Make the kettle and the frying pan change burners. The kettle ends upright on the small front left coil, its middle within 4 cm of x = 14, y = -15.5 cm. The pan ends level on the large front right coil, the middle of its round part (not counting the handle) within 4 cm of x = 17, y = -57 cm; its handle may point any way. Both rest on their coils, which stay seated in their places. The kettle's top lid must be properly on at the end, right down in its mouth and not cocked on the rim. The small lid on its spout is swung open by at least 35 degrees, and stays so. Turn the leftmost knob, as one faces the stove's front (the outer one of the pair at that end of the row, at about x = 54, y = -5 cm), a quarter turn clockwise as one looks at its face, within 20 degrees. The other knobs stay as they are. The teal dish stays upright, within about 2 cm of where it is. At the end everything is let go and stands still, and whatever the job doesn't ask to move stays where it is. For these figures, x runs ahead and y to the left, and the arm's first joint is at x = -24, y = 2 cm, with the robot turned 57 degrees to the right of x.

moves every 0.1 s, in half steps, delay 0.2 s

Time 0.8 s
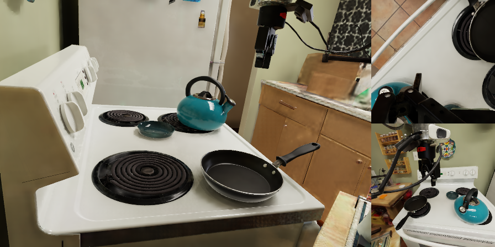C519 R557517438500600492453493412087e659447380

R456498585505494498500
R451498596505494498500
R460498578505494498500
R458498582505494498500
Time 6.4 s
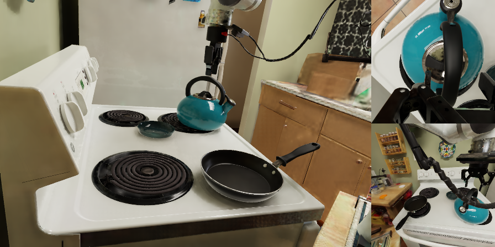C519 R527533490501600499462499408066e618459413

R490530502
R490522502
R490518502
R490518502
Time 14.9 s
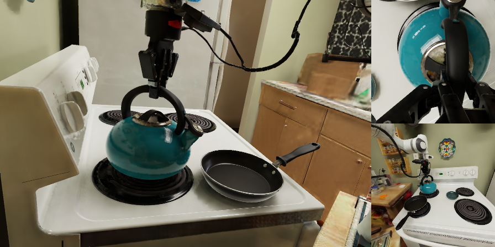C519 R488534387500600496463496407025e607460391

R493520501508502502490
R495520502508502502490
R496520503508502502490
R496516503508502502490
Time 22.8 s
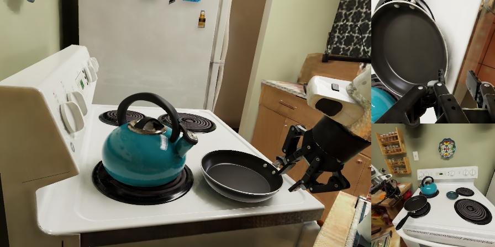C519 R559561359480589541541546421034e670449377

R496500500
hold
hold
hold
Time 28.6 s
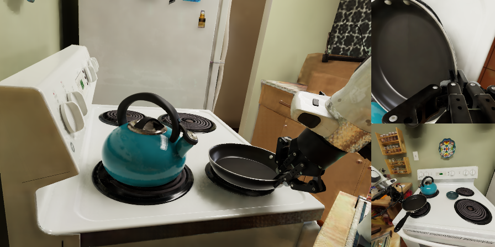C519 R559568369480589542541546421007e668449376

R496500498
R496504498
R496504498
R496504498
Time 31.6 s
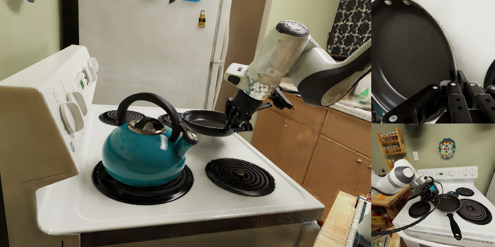C519 R540565433482588544539547421007e649447384

R457504566501494503493
R453504569503492504493
R451502578502492505493
R456504563502492505493
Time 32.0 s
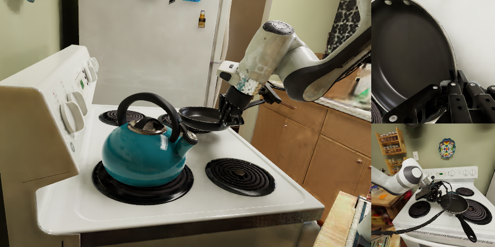C519 R536565444483588544539547421007e643447388

R456504568502494505493
R454504571502494505493
R450502580502494505493
R455504565502494505493
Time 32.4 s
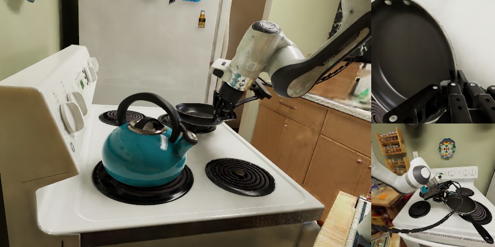C519 R533565455483588544540547421007e638448392

R453514564501494507493
R453522560499494506493
R454524558499494506493
R457522552499494506493
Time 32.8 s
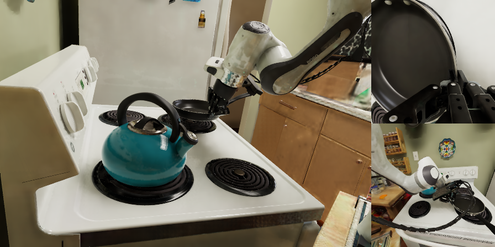C519 R529565467483588545540548422007e632450397

R462528537499494506493
R466530524499494506493
R470532512501494507493
R472528507501494507493
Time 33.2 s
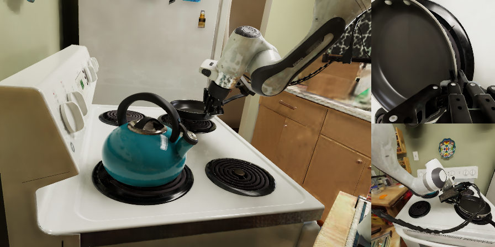C519 R526568475483588544540547422007e627452401

R475522506501494507493
R477520502500496509493
R479518498502496510493
R481518498502498510493
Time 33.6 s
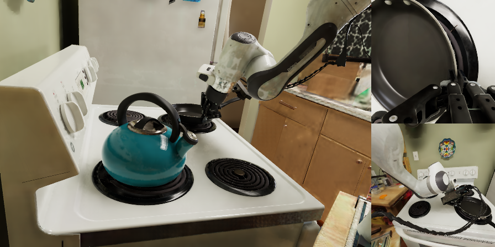C519 R525573477483588544541547422007e624454404

R482516496500498509493
R483512494500498509493
R484512492501498507493
R484512492501498507493
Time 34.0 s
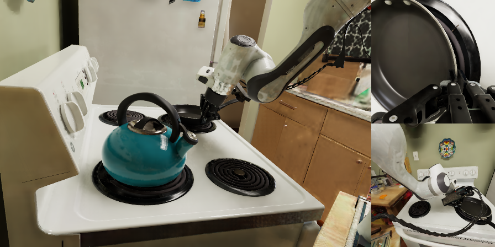C519 R525574477482588544541547422007e623455405

R484510492499498506493
R485510490499498506493
R485510490499498506493
R486510491499498506493
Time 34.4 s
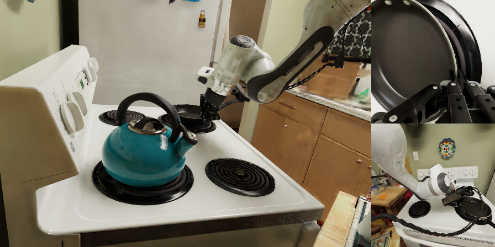C519 R524574477482588545541548423007e622455405

R492508494
R495506496
hold
hold
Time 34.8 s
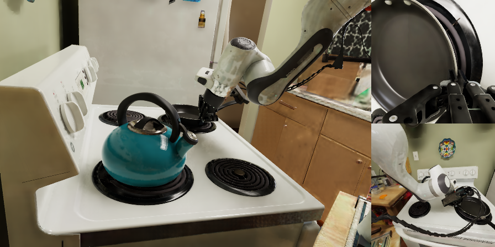C519 R523575477479587544541549423007e622455405

hold
hold
R503502499500500500522
R503502499500500500522
R503502499500500500521
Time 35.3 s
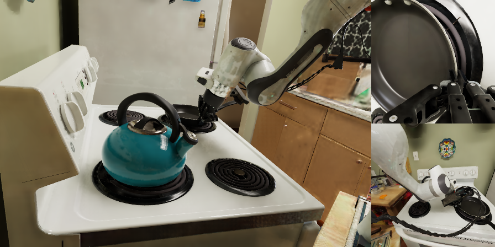C519 R522575477479587544541549423007e621455406

R503502499500500500511
hold
hold
hold
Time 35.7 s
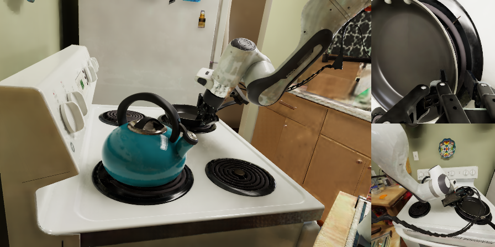C519 R522576476479587544541549423029e621455405

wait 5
R509476486
R515452474
R516414448496506498537
R521382424494510499537
R510366398487518496534
R500366380482524496524
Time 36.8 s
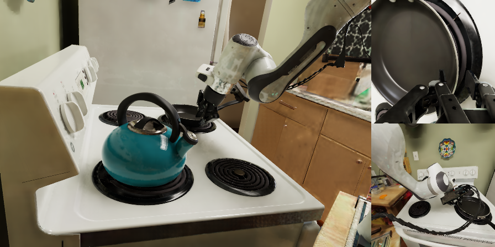C519 R522570474478587544539549422036e624454403

R490376370478530496514
R475384372476532495505
R466390377473536496500
R459392378470536497500
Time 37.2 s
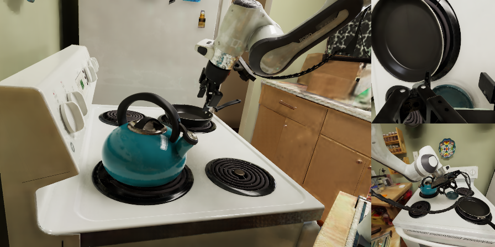C519 R520551458483590541528544414066e634449394

R454400375470538497500
R450406369469538496500
R451426376470534497500
R451446385472530498500
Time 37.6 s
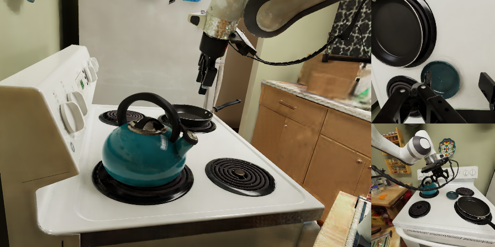C519 R515534441490594533510534406065e635449390

R453464395475526497500
R461478419478520496500
R461484415478518494500
R460484407476520495500
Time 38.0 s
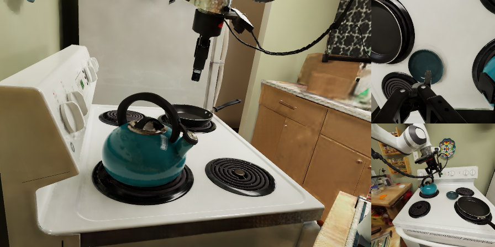C519 R509525427493596525495525403065e632450389

R458482395476522495500
R465484407478516494500
R464486405478516494500
R464490400478518496500
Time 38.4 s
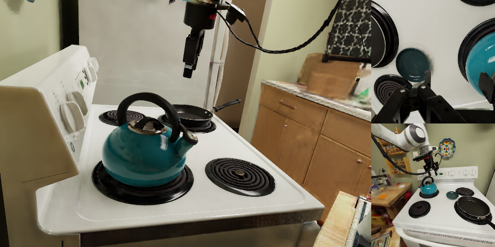C519 R504523416495598519484518403065e627451390

R459492391478520496500
R467492404480514495500
R469494407480514495500
R473494414480512495500
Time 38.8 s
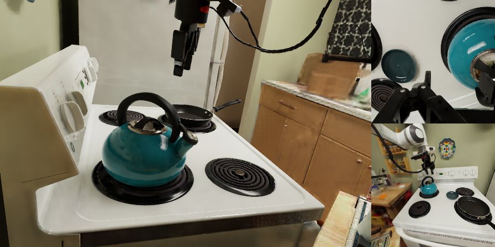C519 R499522405496599513474512404065e622453390

R475494419480512495500
R479494425481510493500
R482494431483508494500
R487494440485504495500
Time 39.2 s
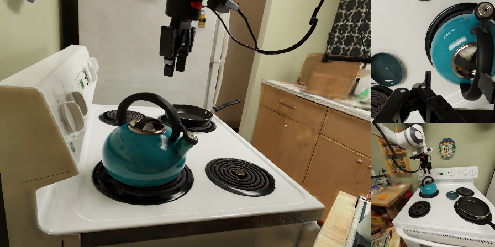C519 R495522396497600509467507406065e618455390

R490494446487502496500
R494492448487502494500
R496492449487502494500
R494492448487502494500
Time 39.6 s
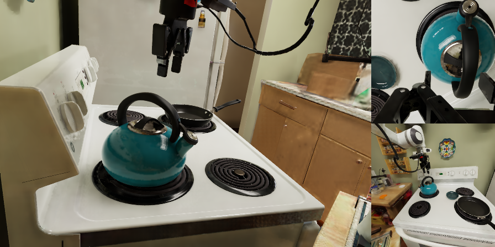C519 R493522392496600506463504407065e615456390

R494494448487502494500
R497494452487500494500
R499494457487500494500
R502494463487498494500
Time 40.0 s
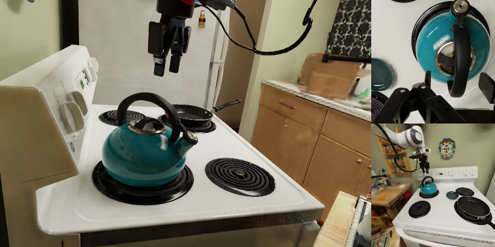C519 R492521389497600505460503408065e614457390

R503494466489498495500
R504494469490496493500
R504494469490496493500
R501494474491496496500
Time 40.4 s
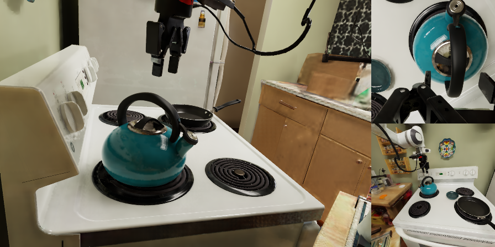C519 R491521388497600503460502409065e613457390

R500496482495496497500
R499498493
hold
hold
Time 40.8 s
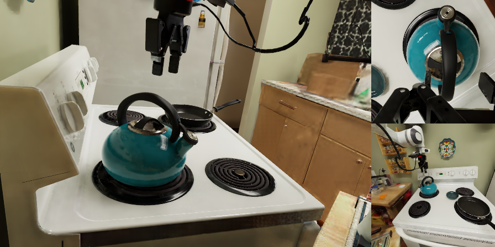C519 R492521384499600500460499408065e612458390

hold
hold
hold
hold
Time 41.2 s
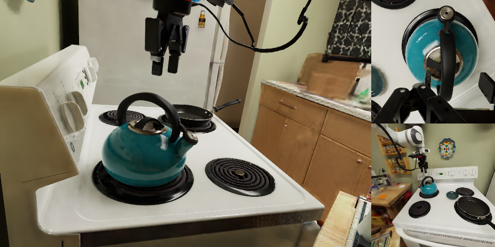C519 R491521384499600499461499408065e611458390

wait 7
R489516504
R476530508
R465558512
R454580513501498503500
R457576510
R468572507
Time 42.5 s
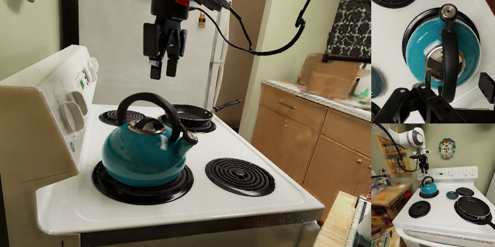C519 R490524385500600499461499408065e609459391

R481564506
R489550504505498503500
R496542505505498503500
R497530505505498503500
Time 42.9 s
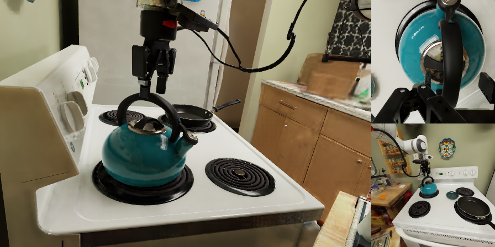C519 R486534386500600497461497408065e605462392

R497522507507498503500
R497516507507498503500
R497514507507498503500
R497514507507498503460
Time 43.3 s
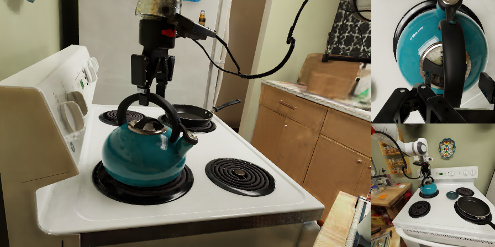C519 R486538385501600497462497408065e605462392

R497512507507498503460
R496512509507498503460
R496510509507498503460
R496510509507498503460
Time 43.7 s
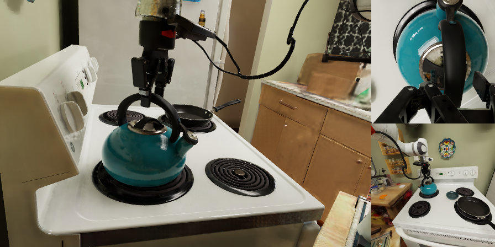C519 R486538385501600497462497408047e605462392

R497510505505500503469
R497508501504500502475
R499508502504500502475
R499508502504500502475
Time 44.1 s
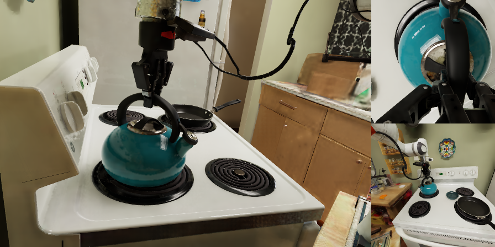C519 R486539386500600498462499407025e605462392

R499508502
R500508500
R502508501
R502508501
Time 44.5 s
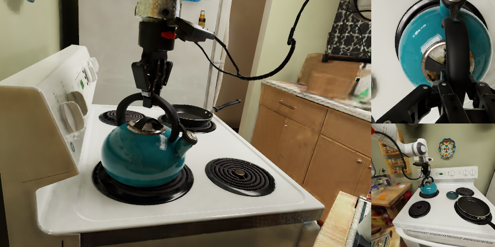C519 R485539386499600500463499407025e605462392

R502490501
R502472501
R502460501
R502448501
R502448501
R502448501
R502448501
R502448501
R499452502
R499464502
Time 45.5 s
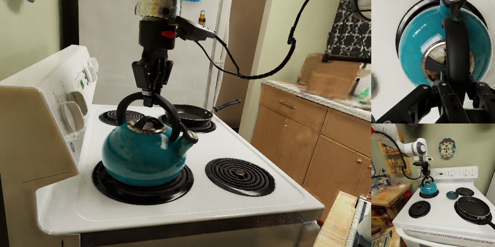C519 R485537386500600500463500407025e605462392

R500478500
R501494498
R501504498
R501508498
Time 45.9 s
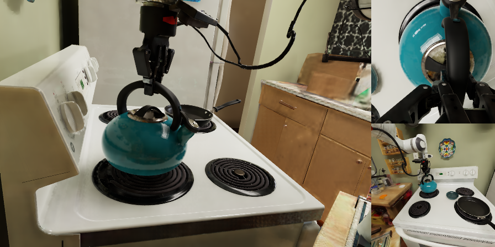C519 R485531386499600500463500407025e605462391

R499508497
R498508499
R522508504497508501490
R545506508497516501490
R574504513497524501490
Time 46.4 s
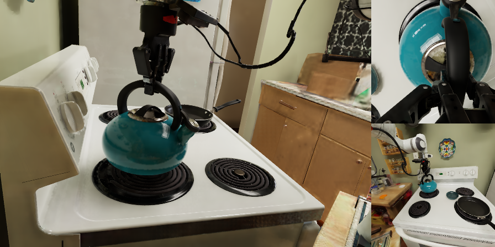C519 R486531386500600500462500407025e606461391

R595498515496530503490
R612492517498534504490
R620492518498534504490
R623494517497534505490
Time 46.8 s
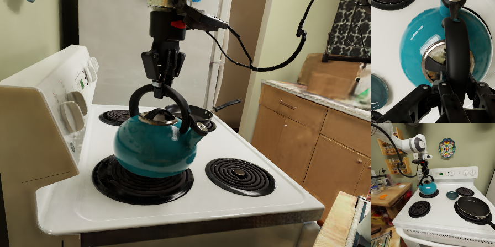C519 R492533388501600500452501412025e611458391

R623498517497536505490
R592500511499526506490
R591502513499526506490
R592502511499528506490
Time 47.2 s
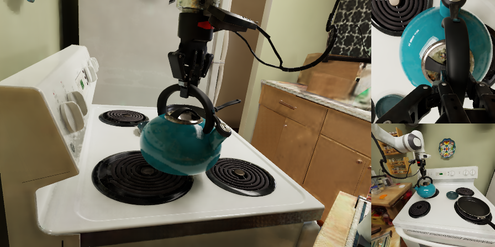C519 R507531391502600501438502421025e625452388

R601504516497532505490
R581502512497524505490
R584500514497526507490
R587500513498528508490
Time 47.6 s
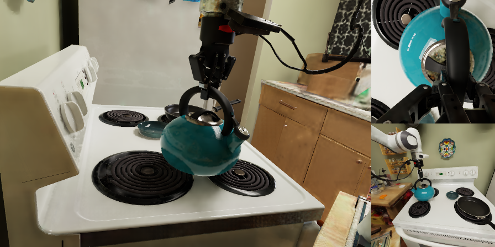C519 R519532393502600501428502430025e636448386

R597502516498534508490
R579502512499526506490
R581504512499524506490
R574508512498524508490
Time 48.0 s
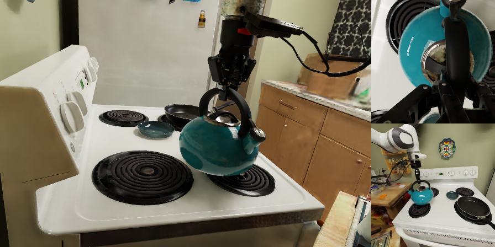C519 R531531395502600501420502441025e647447383

R573512511498524508490
R565512512498522508490
R551518509499516506490
R537522507499510506490
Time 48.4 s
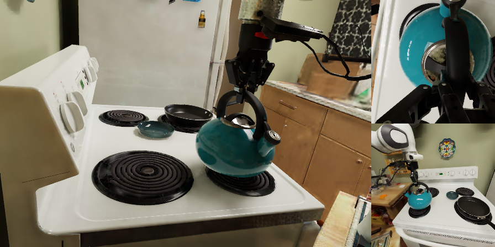C519 R541532397502600501414502450025e656447380

R524524505499508506490
R518524504498506508490
R513522504497504507490
R509520504497504505490
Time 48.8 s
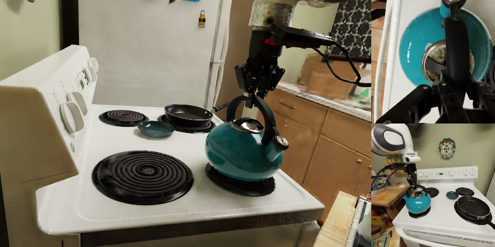C519 R547535398502600501411502454025e662448378

R507518503497504505490
R503518504499502506490
R501514503499502506490
R501510503499502506490
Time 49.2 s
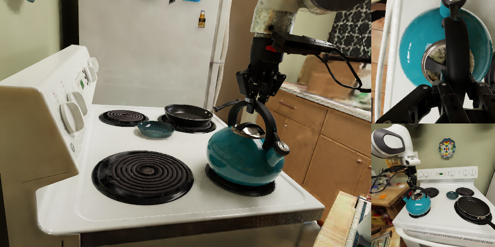C519 R548538398502600501411502454025e662448378

R502504501497502505490
R502504501497502505490
hold
R502504501
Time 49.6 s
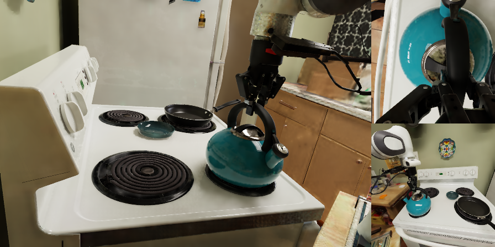C519 R548539398501600501411502455025e663448378

R504504502
R504504502
R503504499
R501504498
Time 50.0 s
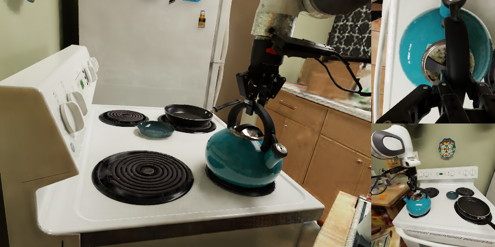C519 R548539398499600500410500456025e664448377

R500504500
R500504500
R500504500
R498504499500500500534
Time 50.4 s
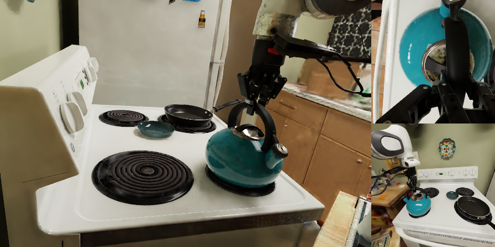C519 R548539398499600500410499456025e664448376

R498504499500500500534
R500504500500500500534
R502506501501500498525
R504508500500500496516
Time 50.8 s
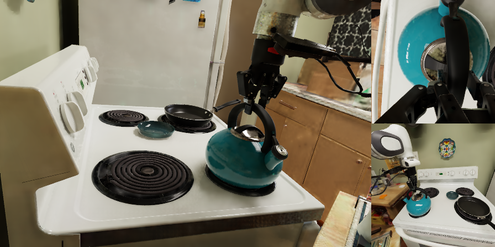C519 R548539398498600500411498455039e664448376

R504508500500500496506
R504508500
R502508501
R502506501
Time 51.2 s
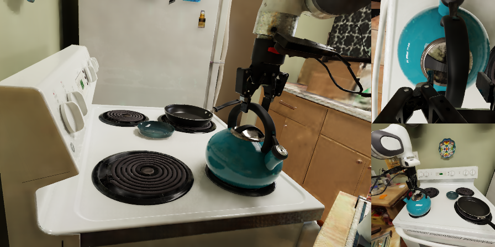C519 R548539398498600500411498455059e665448376

hold
hold
hold
R499496502
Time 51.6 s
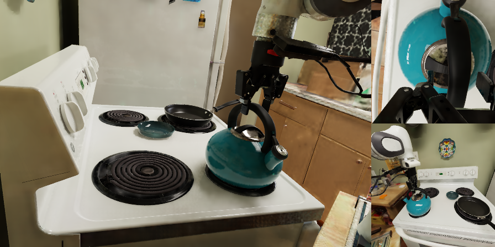C519 R548540398499600500411499455059e664448377

R504486491507500503500
R510478478514500507500
R521470457527500513500
R535466441538502518500
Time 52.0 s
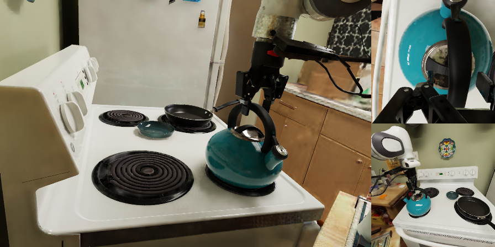C519 R548540397499600500411499455059e665448376

R547480430544502524500
R556496425547502527500
R545504453535502524500
R542516460532502525500
